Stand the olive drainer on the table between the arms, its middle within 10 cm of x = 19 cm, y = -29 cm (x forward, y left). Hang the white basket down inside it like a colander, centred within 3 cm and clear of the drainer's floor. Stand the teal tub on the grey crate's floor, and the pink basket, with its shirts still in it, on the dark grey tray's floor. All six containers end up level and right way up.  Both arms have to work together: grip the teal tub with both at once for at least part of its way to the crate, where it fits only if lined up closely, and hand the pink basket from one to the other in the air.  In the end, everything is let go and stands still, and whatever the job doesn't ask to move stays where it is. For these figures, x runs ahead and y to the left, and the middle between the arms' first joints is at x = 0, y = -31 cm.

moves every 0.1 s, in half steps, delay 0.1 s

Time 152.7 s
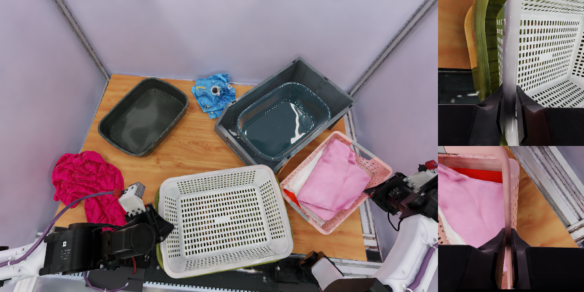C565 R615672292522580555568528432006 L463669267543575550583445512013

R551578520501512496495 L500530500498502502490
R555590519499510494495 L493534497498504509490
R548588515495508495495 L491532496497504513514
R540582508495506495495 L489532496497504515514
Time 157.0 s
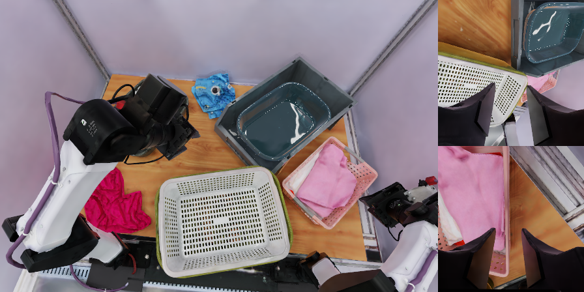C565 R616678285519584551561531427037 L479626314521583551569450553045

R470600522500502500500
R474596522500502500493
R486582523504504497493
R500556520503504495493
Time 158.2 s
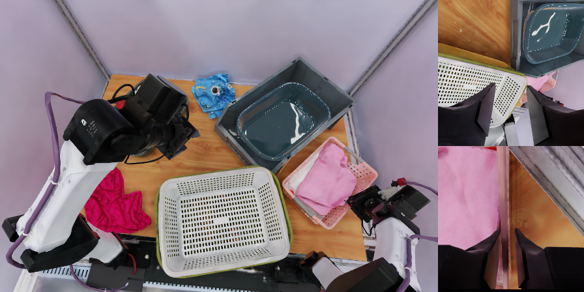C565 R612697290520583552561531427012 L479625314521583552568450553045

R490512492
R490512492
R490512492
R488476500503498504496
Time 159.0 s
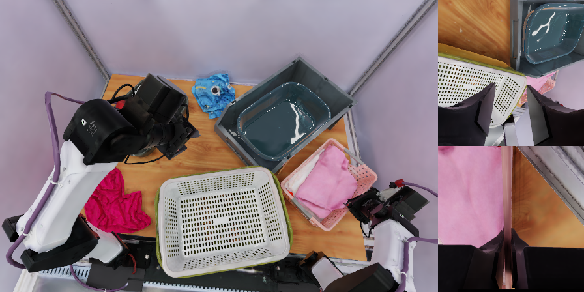C565 R610694288519584551560531426005 L479625314521583552568450553045

R501286526522496496496
R495294515516496499496
R484306501509498502496
R480322494503498505496
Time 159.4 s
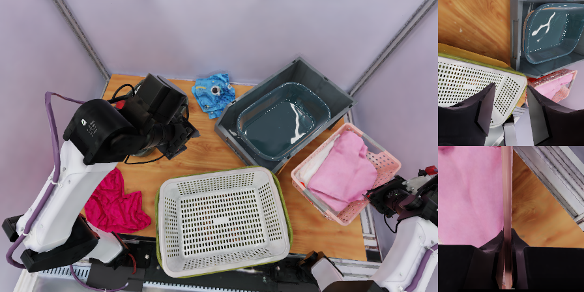C565 R612668291522582553561531427005 L479625314521583552568450553045

R484336491499498506496
R485374489497498505496
R487404486496498503496
R485438487
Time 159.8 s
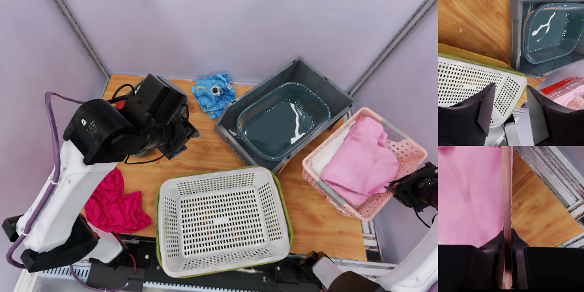C565 R613648290521583551560530426005 L479625314521583552568450553045

R486456491
R490462500508496498496
R495460507511496496496
R500456510513496493496
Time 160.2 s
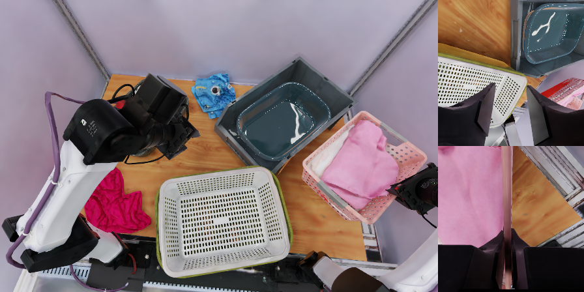C565 R611646288518587546559528424005 L479625314521583552568450553045

R502456512515496493496
R503458514515496493496
R500470510511496496496
R496482509508496498496
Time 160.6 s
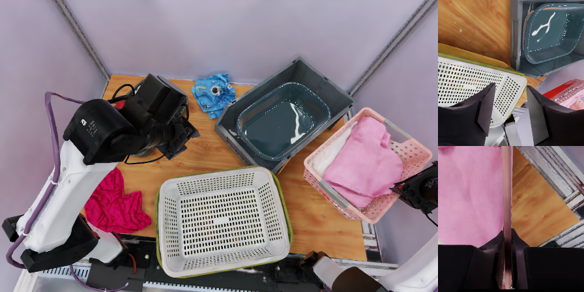C565 R611643288520585549560528425005 L479625314521583552568450553045

R495492505
R496496503
hold
hold
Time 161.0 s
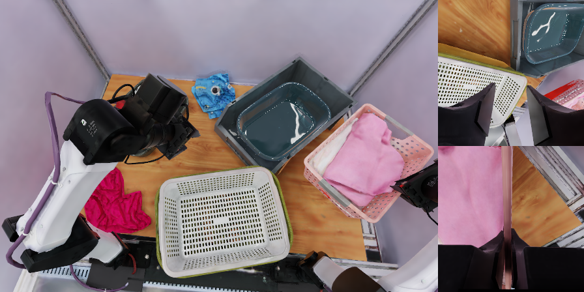C565 R611641289520584551561530427005 L479625314521583552568450553045

hold
hold
R473498520
R447498539502500498496
R409498564
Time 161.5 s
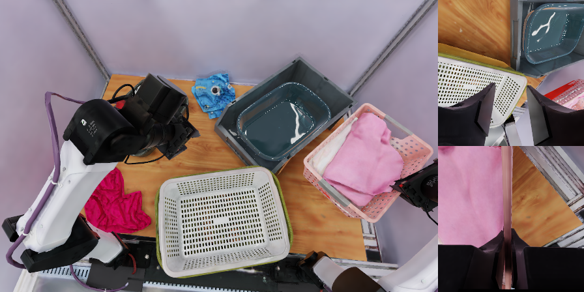C565 R609641290519584551562530428005 L479625314521583552568450553045

R387498576503504495496
R381504575503512495496
R387512574503520495496
R392514573503528495496
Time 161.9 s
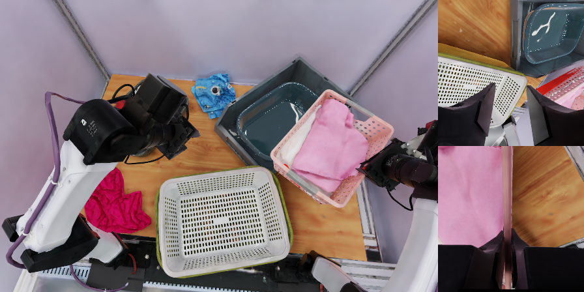C565 R587639302513583554571531436005 L479625314521583552568450553045

R393512577505534495496
R390512580507536493496
R386506582511538492496
R379498576515538493496
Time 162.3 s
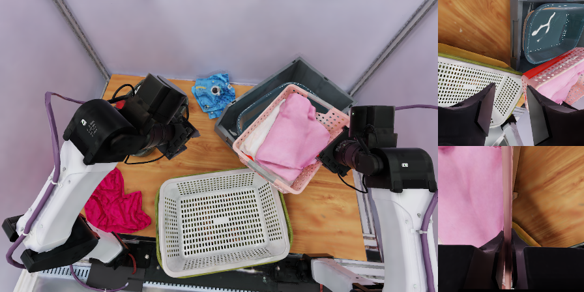C565 R563642310512585552571529436005 L479625314521583552568450553045

R372494565515538495496
R366498552513538495496
R362504543509538496496
R388510529507534494496
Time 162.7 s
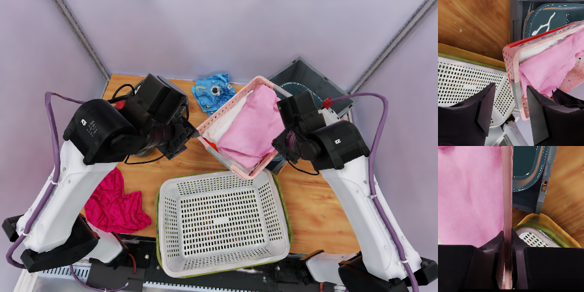C565 R536643318513585552568530433005 L479625314521583552568450553045

R418512519505532495496
R474506513506530491496
R513494514510526488496
R532490516513522485496
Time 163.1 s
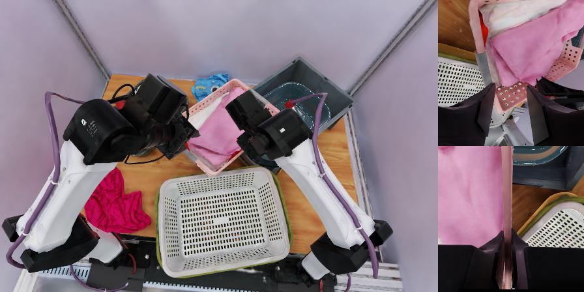C565 R518646319513587547563529428005 L479625314521583552568450553045

R534488518515518485496
R530490518515514485496
R529488521515514485496
R526490519516512487496
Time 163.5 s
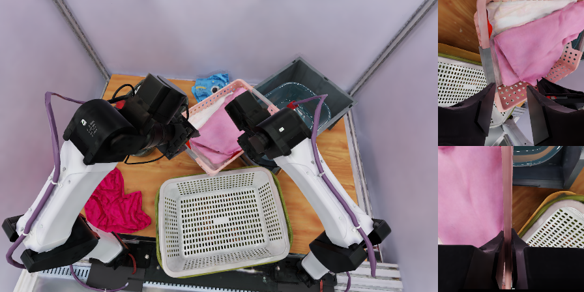C565 R519646319516587546560529425005 L479625314521583552568450553045

R522490516514508487496
R517492513510506490496
R512494510509504492496
R507496507505502495496
